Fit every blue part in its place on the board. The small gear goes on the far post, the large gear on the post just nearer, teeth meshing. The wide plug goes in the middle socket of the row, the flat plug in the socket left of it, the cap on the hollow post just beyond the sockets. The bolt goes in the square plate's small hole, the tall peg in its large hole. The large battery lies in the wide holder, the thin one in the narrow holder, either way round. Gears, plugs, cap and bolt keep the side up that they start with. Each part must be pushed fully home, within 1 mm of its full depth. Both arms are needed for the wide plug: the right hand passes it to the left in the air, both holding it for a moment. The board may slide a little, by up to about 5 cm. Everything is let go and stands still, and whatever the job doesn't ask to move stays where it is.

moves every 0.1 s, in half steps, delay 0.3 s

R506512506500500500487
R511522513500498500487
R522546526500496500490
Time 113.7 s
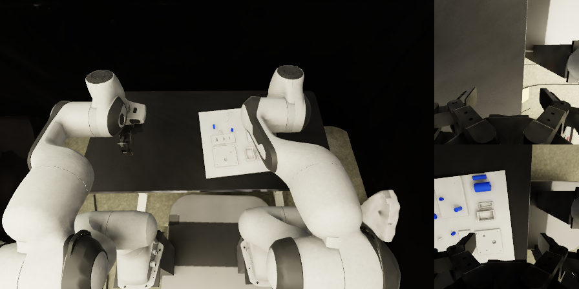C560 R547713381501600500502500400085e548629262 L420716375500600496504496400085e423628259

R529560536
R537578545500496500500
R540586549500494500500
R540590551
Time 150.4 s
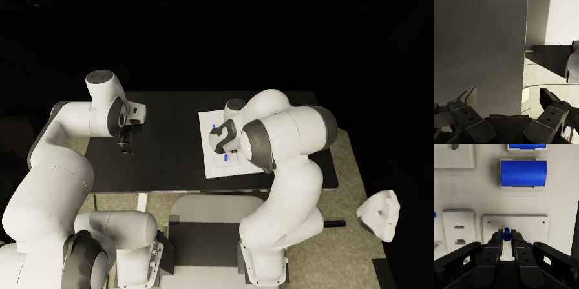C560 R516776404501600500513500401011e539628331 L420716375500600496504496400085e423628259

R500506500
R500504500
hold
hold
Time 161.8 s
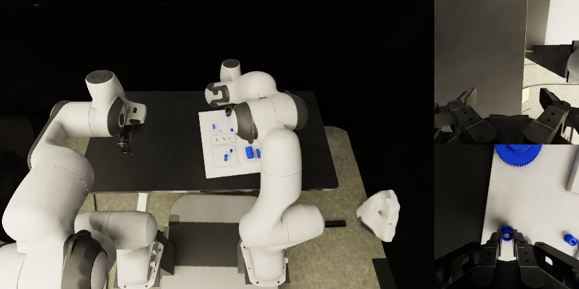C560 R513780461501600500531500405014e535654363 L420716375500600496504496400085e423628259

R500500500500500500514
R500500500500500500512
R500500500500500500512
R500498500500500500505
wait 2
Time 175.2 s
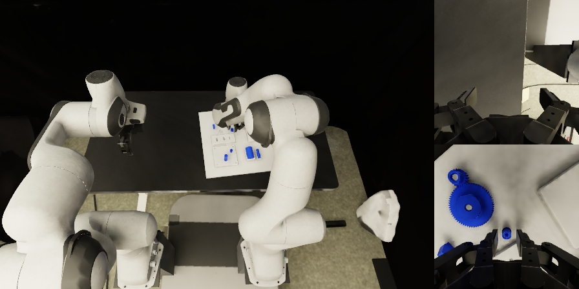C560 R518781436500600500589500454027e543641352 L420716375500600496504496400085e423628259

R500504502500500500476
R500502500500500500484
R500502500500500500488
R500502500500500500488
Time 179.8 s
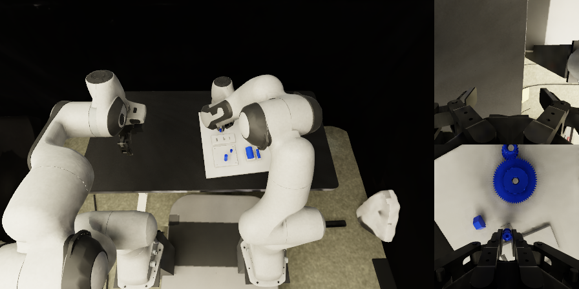C560 R503778434500600500595500470012e539641351 L420716375500600496504496400085e423628259

R500500500502500500512
R500500500500500500512
R500496500500500500505
R500494502
hold
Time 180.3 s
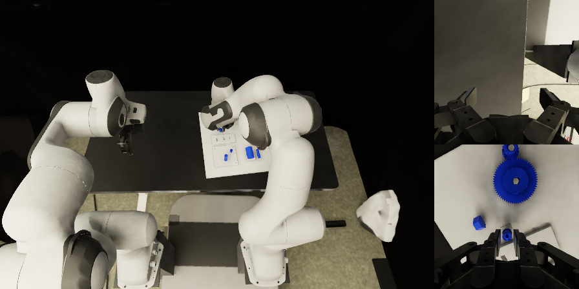C560 R503779434500600501595500470022e539641351 L420716375500600496504496400085e423628259

hold
hold
hold
hold
hold
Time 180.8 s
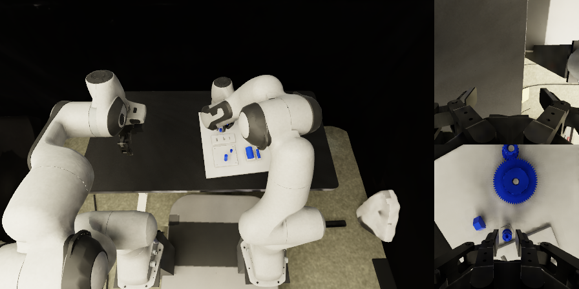C560 R503778434500600501595500470024e539641351 L420716375500600496504496400085e423628259

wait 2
R500486500
R500472500
R492462505500490500500
R483464511498478500500
R472484522498472500500
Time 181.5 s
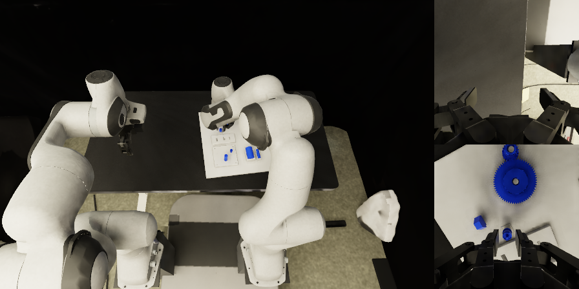C560 R503777434500600501595500470024e539640351 L420716375500600496504496400085e423628259

R468496532498468500500
R470512530500470500500
R474516524500476500500
R487514515500484500500
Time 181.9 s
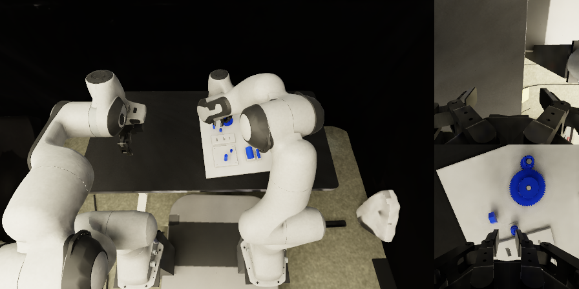C560 R499770437500600501599500486024e539639349 L420716375500600496504496400085e423628259

R493514510500488500500
R500510504500494498500
R500504504
R500500504
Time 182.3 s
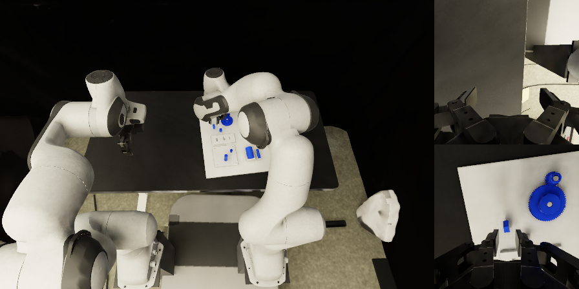C560 R495773440500600501600500502024e539643353 L420716375500600496504496400085e423628259

hold
hold
hold
R498508502500488500500
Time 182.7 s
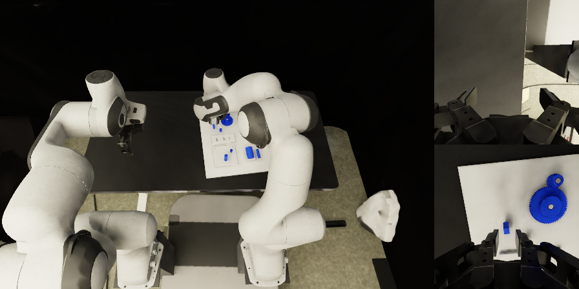C560 R495774441500600501600500504024e539644354 L420716375500600496504496400085e423628259

R498514502500474500500
R498522502500482502500
R500526504
R500522504
R498518502
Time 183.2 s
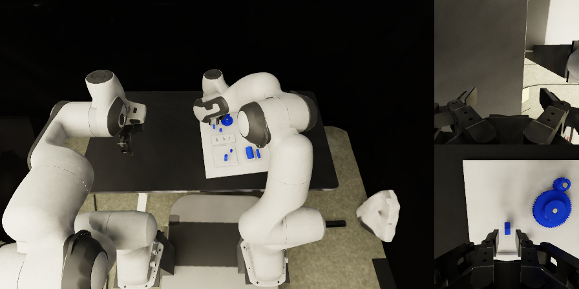C560 R494775440501600501599499514024e539645355 L420716375500600496504496400085e423628259

R500510502
R500506502
R500504504
hold
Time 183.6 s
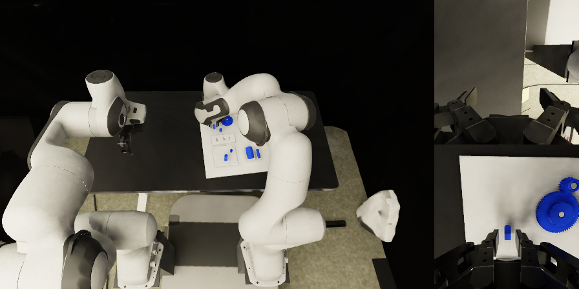C560 R494780440500600500599500515024e539647357 L420716375500600496504496400085e423628259

R500502502500500500476
R500502502500500500476
R500502502500500500478
R500500502500500500487
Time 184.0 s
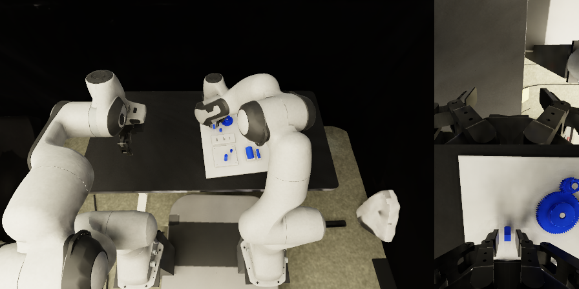C560 R494780440500600500599500515023e539647357 L420716375500600496504496400085e423628259

R500500500500500500491
R500500500500500500491
R500500500500500500491
R500492500
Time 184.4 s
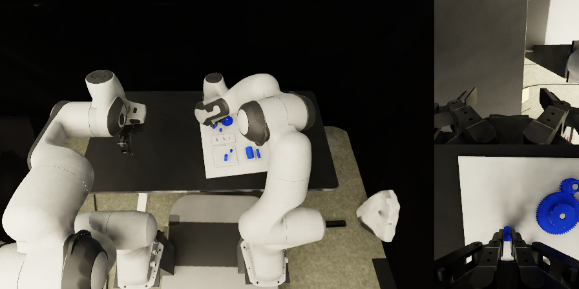C560 R494780441500600501599500515009e539647357 L420716375500600496504496400085e423628259

R500482500
R500466498
R501456492
R506446470
R512442453
R516462425
R519488409500502500491
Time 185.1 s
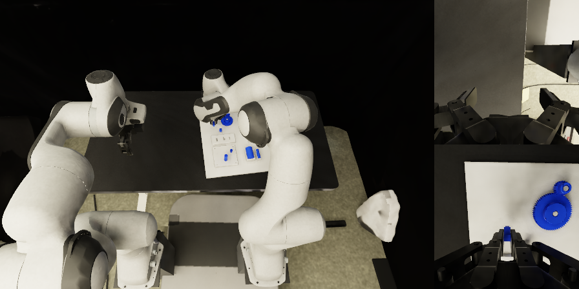C560 R494774440500600501599499515009e539643354 L420716375500600496504496400085e423628259

R516528425
R512544451
R505542484
R502536494
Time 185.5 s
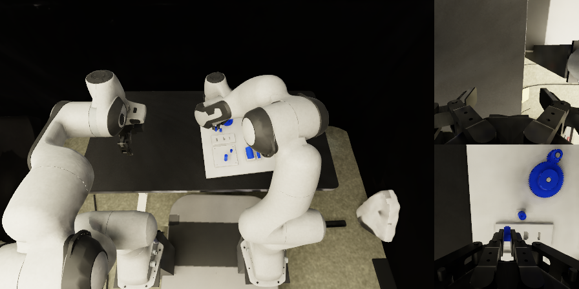C560 R498768426501600500599499514009e540635344 L420716375500600496504496400085e423628259

R498522500
R498514500
R500506502
hold
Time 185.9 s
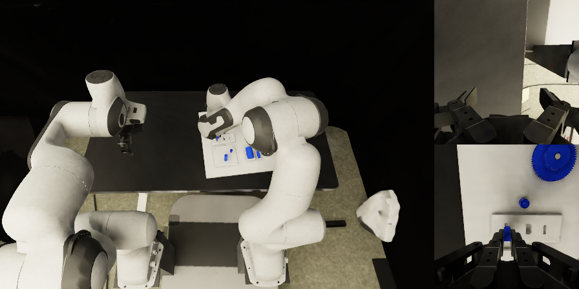C560 R499776422500600500599500514009e540636345 L420716375500600496504496400085e423628259

hold
hold
hold
R500502500500502502491
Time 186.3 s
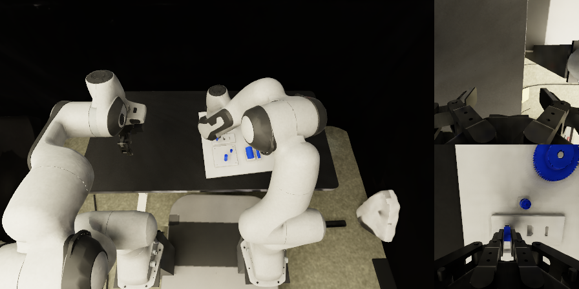C560 R499777422500600501599499514009e540637346 L420716375500600496504496400085e423628259

hold
R502504498
hold
R500502500
hold
R500502500
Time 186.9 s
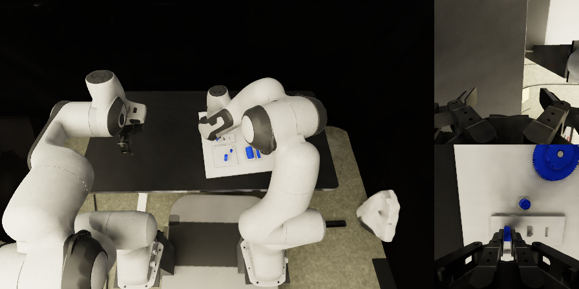C560 R499778422500600501599500513009e540637346 L420716375500600496504496400085e423628259

hold
R500502500
R500504500
R498506500
R498506500
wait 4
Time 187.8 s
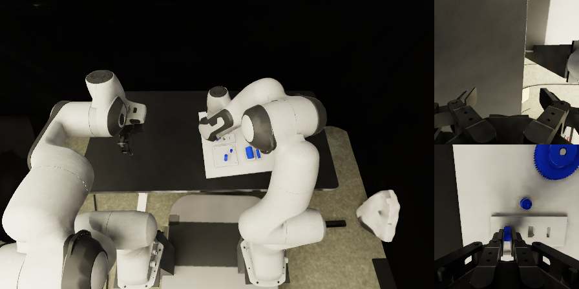C560 R499779421499600500599500513009e540638347 L420716375500600496504496400085e423628259

R500504502
R500508502
R500510500
R500508500
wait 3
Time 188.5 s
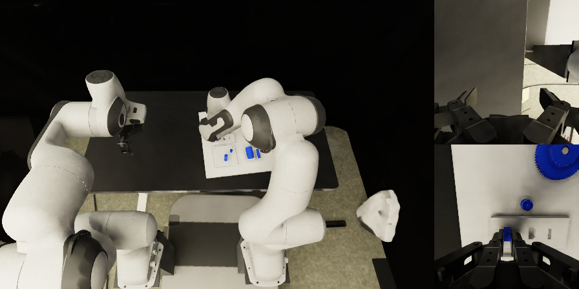C560 R499780422499600500599501513009e540638348 L420716375500600496504496400085e423628259

hold
R500502500500500498514
R500500500500500500512
R500500500500500500512
R502498500500500500505
hold
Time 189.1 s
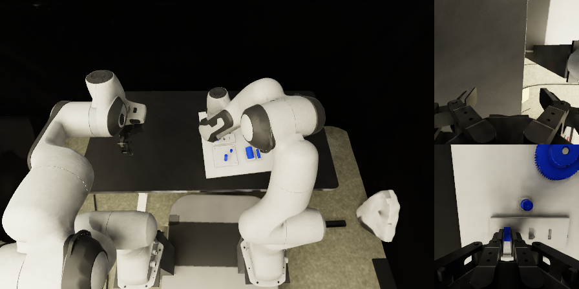C560 R498781422500600501599500513013e540638348 L420716375500600496504496400085e423628259

hold
hold
R500482498500500500513 L510504507500494500463
R500464498500500500513 L519506515500488502463
R525446508504500500511 L540514531498476502467
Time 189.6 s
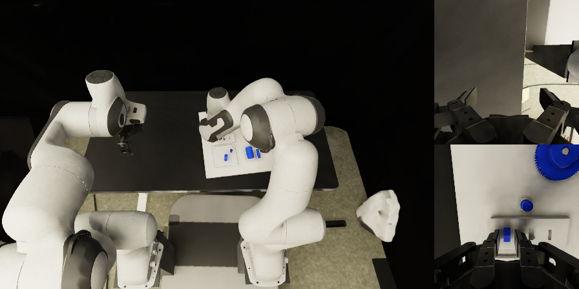C560 R499781422500600501599500513021e540638348 L420716375500600496504496400085e424628260

R551442516510498501500 L551518544496468502477
R586458527516498503500 L558522551496464504486
R598472530520498506500 L558520551498464504500
R606484534520498506500 L560518549498464504500
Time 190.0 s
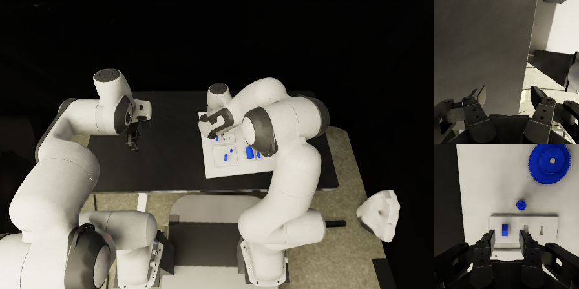C560 R501773423500600503599499514034e541635343 L425718378499600495517496402057e425626264

R604486536520498504500 L558518549498462502500
R601488538518498503500 L558520551496462504500
R602490536518498503500 L558522551496462504500
R606494536520498504500 L558520551496462504500
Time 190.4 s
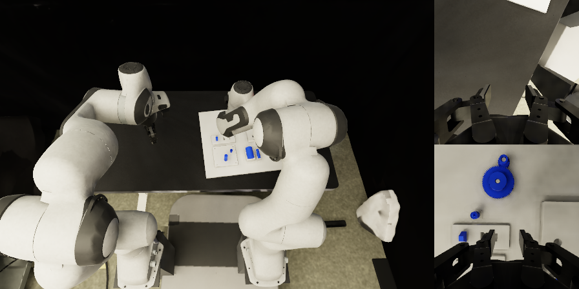C560 R522767431497599517599500515034e548631337 L437722388499600493543494410048e427622279

R601498538520496504500 L558520551498462502500
R588506535518496503500 L558520551498464504500
R578506532514498503500 L560522551498464504500
R554506524512500503500 L558522551498462504500
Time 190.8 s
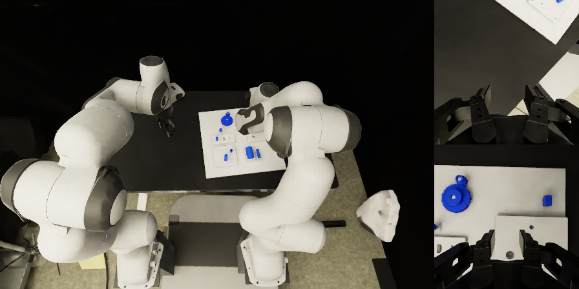C560 R544764439496595530599499516034e555631337 L449727398499600490567493426048e429621295

R537508519508498503500 L556522550498462504500
R517510511506498502500 L556522548496464504500
R511510509 L560522551496464504500
R504506504 L558524551496462504500
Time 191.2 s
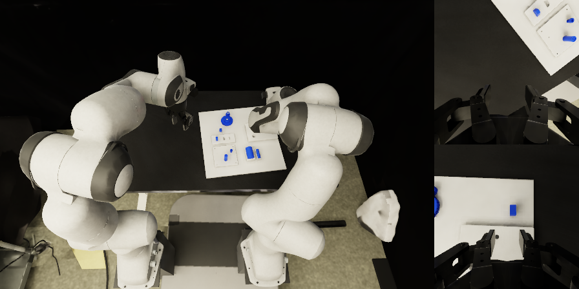C560 R560765444494592539598499517034e563634339 L462731408500599488585494448048e429623310

L556524548498462504500
L559526547498464504500
L557528546498464504500
L555532548496462504500
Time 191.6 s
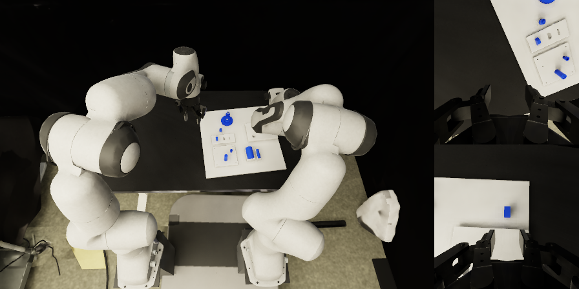C560 R562767445493591540598500518034e566635341 L474737418502599486596495474048e430627325

L553534548496462504500
L549536544496464506500
L547536540498466506500
L530532526498476504500
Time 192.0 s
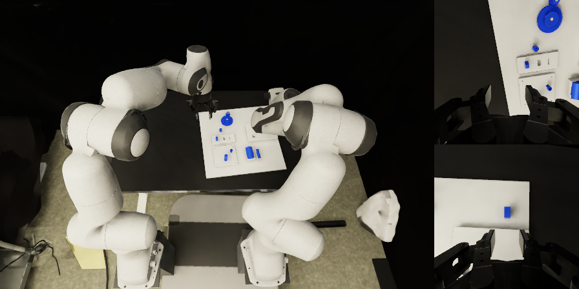C560 R562767445493591540598500518034e566635341 L485743428504599485600497502048e433634338

L519528519500482502500
L505520508500488500500
L504514504500492500500
L502506500
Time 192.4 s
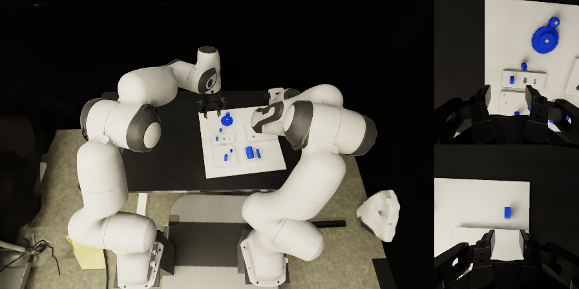C560 R562767445493591540598500518034e566635341 L494750434504599483597500523048e437642347

hold
hold
hold
R500500506518500503493
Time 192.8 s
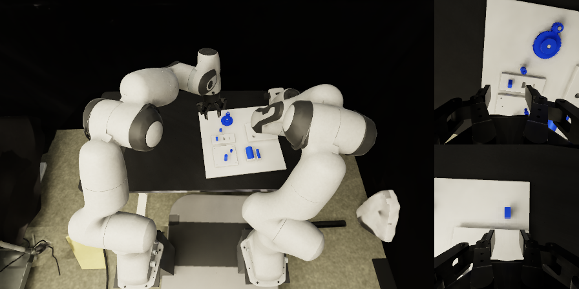C560 R562767445493591540598500518034e567636341 L494753435505599484596500528048e438643348

R499500510534500507493
R499514508540500507495
R499520510538500507500
R492526521532500506500
R494538520524498506500
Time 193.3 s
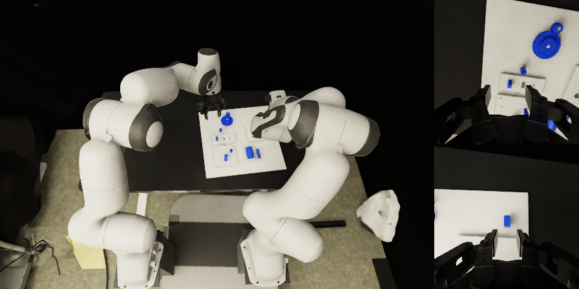C560 R562767447491584554598500517027e571639343 L494753435505599484596500528048e438643348

R498544520512498503500
R498542522
R495530516
R497520510
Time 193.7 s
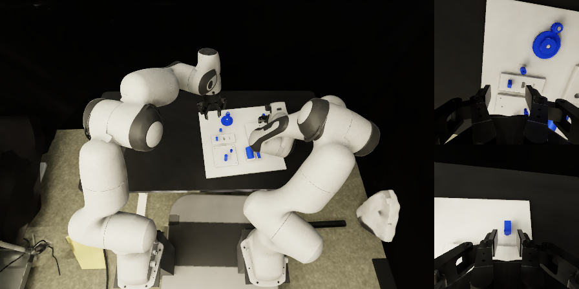C560 R561774450487571569598500518027e580650351 L494753435505599484596500528048e438643348

R500512504
R502506502
hold
hold
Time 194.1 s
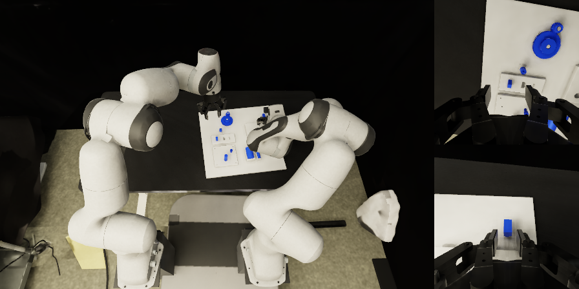C560 R560780453487571569598500518027e583657356 L494753435505599484596500528048e438643348

R498498502502500500473
R498500500500500500473
R500500500500502500475
R500502500500500498484
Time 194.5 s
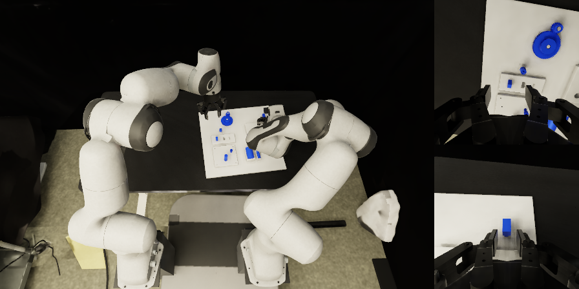C560 R561780453487571570598500518026e586659356 L494753435505599484596500528048e438643348

R500500500500500498489
R500500500500500500489
R500500500502500500489
hold
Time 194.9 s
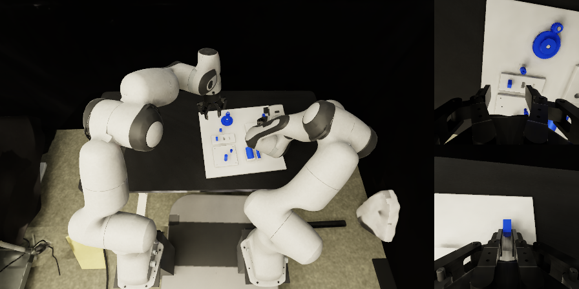C560 R560780453487571570598500518011e586659355 L494753435505599484596500528048e438643348

hold
hold
hold
R500490500 L504500500500498500479
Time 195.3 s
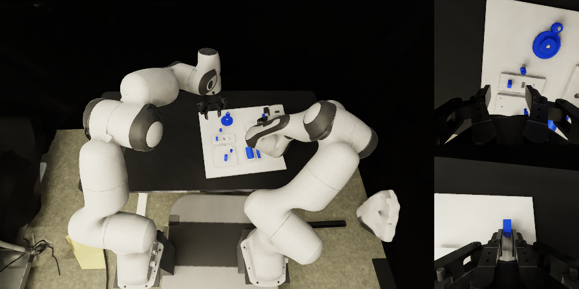C560 R561780453487571570598500518011e587659355 L494753435505599484596500528048e438643348

R500482500 L506500500498496500479
R500468498500498500490 L514500501496494498483
R498460496496496500490 L518500501496490498493
R481444487494486498490 L524498502496486498500
R468434475494478498490 L528498498494484498500
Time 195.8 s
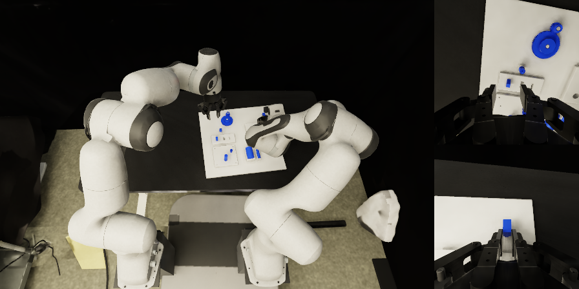C560 R560778454487570570598500518011e587657354 L495753435506598483595500530031e438644349

R445438456492472497490 L532496500494482498500
R436446447492470497490 L532498502494482496500
R424458442492470497490 L534498501494480496500
R420464442492470497490 L534498499492480495500
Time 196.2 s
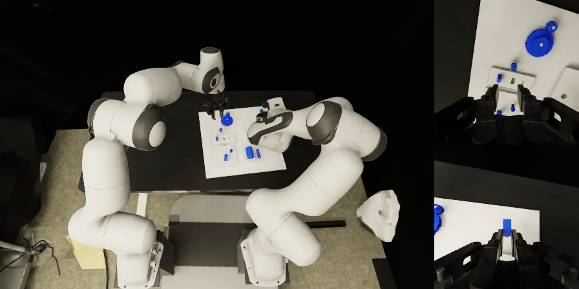C560 R555767451480573566595499530011e585648346 L500753435509598480592499540028e439646350

R424474440492472497490 L534498501492480497500
R424478442492472497490 L534496503492480497500
R436488449492476497490 L530498502494482496500
R447494458494480498490 L528498500494484496500
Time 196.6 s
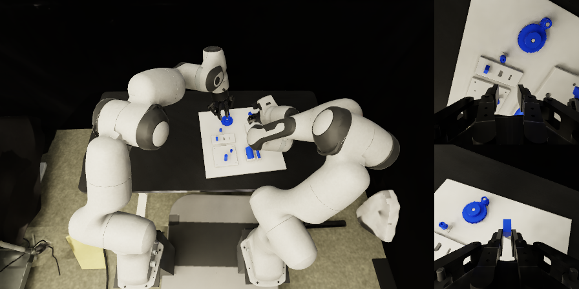C560 R539759439468576556586498551011e584639335 L508752435516596477585499553028e441648352

R466502471496486498490 L524498500496486498500
R474506476496490498490 L522498502496488498500
R487508487498494500490 L516498501498492498500
R491510491 L506500502498494498500
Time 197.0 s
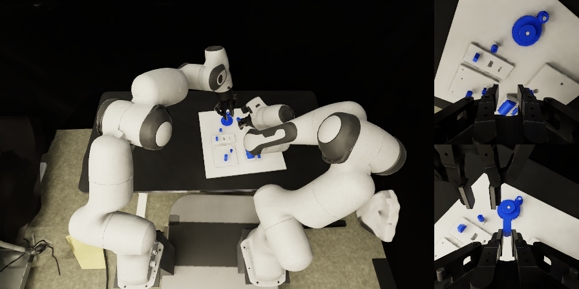C560 R526757430461579547576500565011e585637330 L514752435521595475577500564028e443650354

R496508496
R498504498
hold
hold
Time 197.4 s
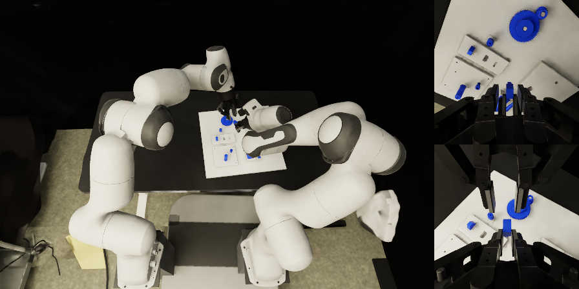C560 R523758427459580544574500568011e585637331 L517752435523594475573500568028e443651354

hold
L504506498
L506514496502500502500
L509524493
L507528490
L504524494
L502518496
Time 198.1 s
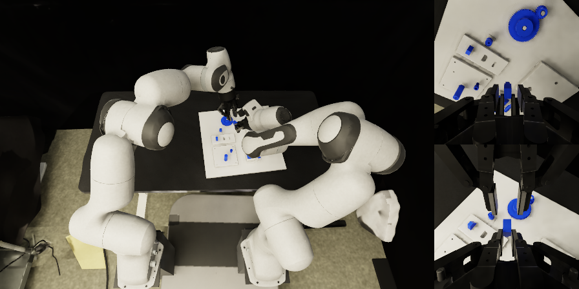C560 R523758427459580544574500568011e585637331 L517753435523594475573500568028e444652354

L502510498
L502506496
hold
hold
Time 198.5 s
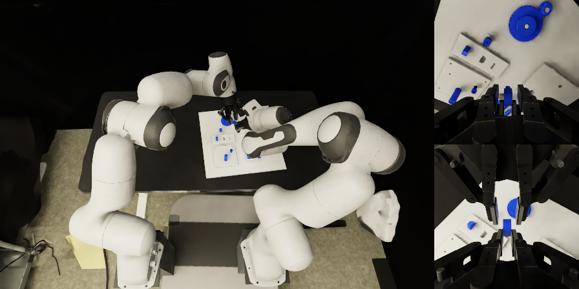C560 R523758427459580544574500568011e585637331 L518758433523594475573500568028e445653355

L500500500500500500473
L500500500500500500473
L500500500500500500476
L500500500500500500486
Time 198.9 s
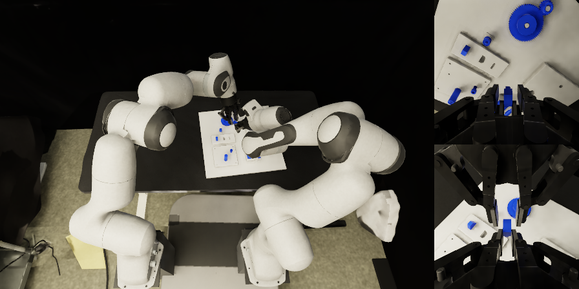C560 R523758427459580544574500568011e585637331 L519758433523594475573500568026e445653355

L500500500500500500488
L500500500500500500488
L500500500500500500488
hold
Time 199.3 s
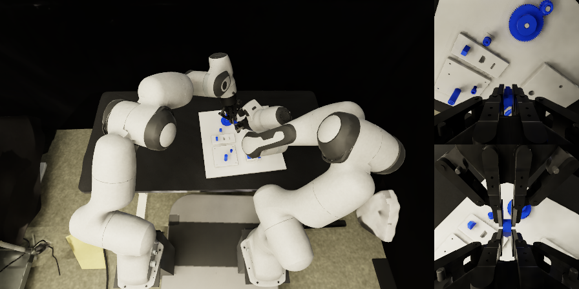C560 R523758427459580544574500568011e585637331 L519758433523594475573500568012e445653355

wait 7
R500500500500498498521
R500500500500498498521
R500500500500498500521
R500500500498500500513
R504494496498500500505
R506486494
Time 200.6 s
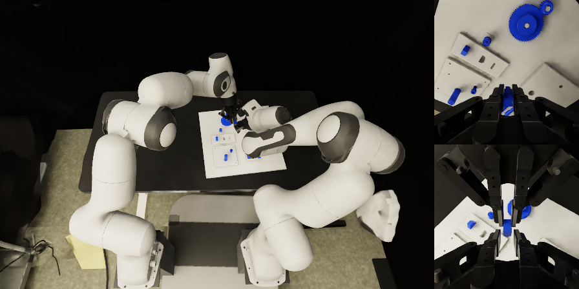C560 R523758427459580544573499568023e584637331 L519758433523594475573500568012e445653355

R515472483
R522462474
R532450474 L490508493502512502490
R539446483 L481516489506526502490
